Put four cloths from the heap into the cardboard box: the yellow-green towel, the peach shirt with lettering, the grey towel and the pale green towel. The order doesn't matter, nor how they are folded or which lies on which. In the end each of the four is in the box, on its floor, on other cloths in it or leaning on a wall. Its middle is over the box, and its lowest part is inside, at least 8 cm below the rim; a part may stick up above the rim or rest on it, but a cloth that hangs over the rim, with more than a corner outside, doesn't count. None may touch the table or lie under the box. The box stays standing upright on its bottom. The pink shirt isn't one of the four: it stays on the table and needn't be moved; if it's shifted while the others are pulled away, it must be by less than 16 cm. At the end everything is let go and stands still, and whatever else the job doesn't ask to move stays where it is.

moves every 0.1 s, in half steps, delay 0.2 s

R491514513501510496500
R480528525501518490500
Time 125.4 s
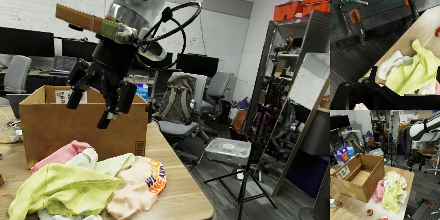C516 R462536337465591479415478548084e439427251

R459560554503538479500
R440586578504554471500
R422606594505566464500
R415616599505574462500
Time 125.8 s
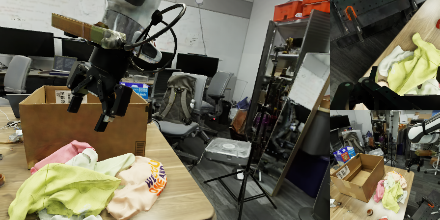C516 R458542343469594484421484559084e439427253

R418616599505576462500
R422614597507576463500
R437600586506566467500
R450588576504556471500
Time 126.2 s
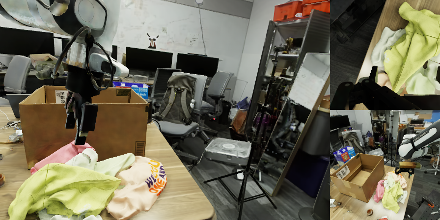C516 R444560358487599496449497586084e437427265

R466566561503542479500
R477546552504532484500
R491524540504520490500
R498510528504512493500
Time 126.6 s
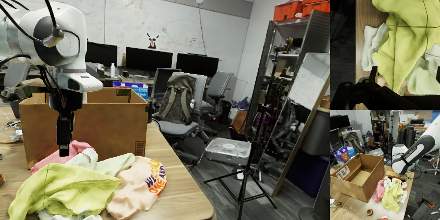C516 R438570365497600498467501594084e437429275

R501502520504506496500
R502498515503504497500
R501498514
R501498514
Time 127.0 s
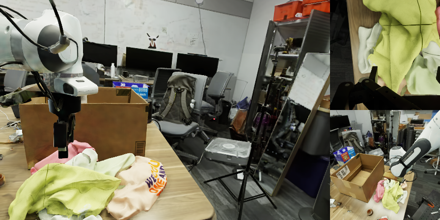C516 R438572367499600499471501596084e437430278

R501500511
R499502507
R499502504
hold
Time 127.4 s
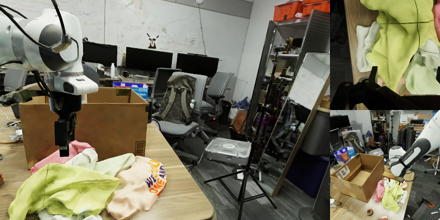C516 R438571368500600500472500596084e437430279

hold
hold
hold
R500520503
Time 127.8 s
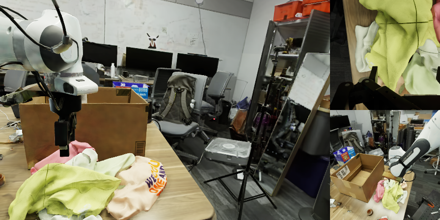C516 R438572368500600500472500596084e437430280

R500540506500498500500
R499578510
R499608513500496500500
R502622510
R503626508
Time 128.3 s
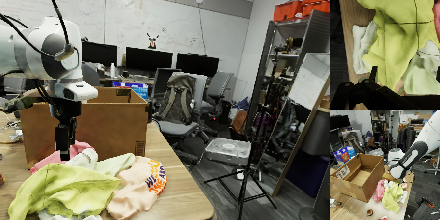C516 R437579369500600501470499596084e438433286

R505610507
R506596508
R506572508
R506556508
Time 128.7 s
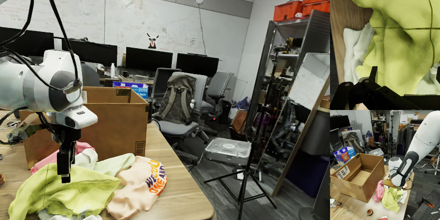C516 R437597369499600500470500595084e440440300

R507530507499500499460
R509510505500500497460
R509494505500500497460
R509486502501500499460
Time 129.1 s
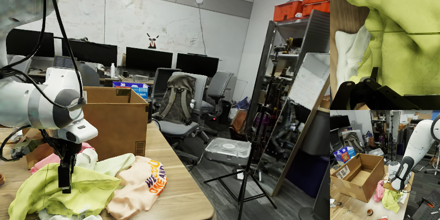C516 R437603370499600500469500595067e440444306

R508484500501500499460
R508482497499502499460
R510482495499502499460
R510482495499502499464
